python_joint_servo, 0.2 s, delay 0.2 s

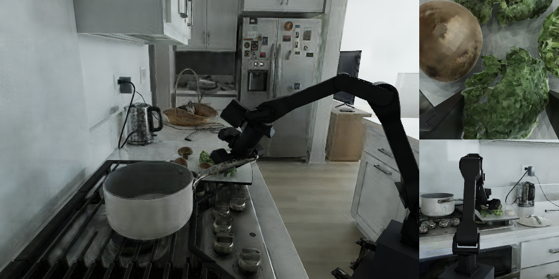R joints 21 117 90 -32 13 21, 487 142 75, 54 -3 -84, -7 -100 0, 53. Camera -22 747 420, 67 -68 -30, -71 -71 2
arm.servo_j([0.360, 2.050, 1.568, -0.557, 0.226, 0.365])
arm.gripper.move(0.053)

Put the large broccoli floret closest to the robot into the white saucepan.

arm.servo_j([0.372, 2.025, 1.671, -0.682, 0.219, 0.367])
arm.gripper.move(0.049)
